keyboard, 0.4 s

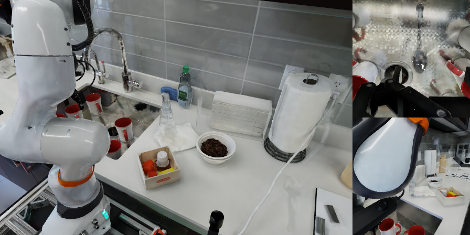R -488 669 905, 1 100 1, -92 1 40, 87. Camera 733, 0 63 78, 100 0 0

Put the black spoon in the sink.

> f2
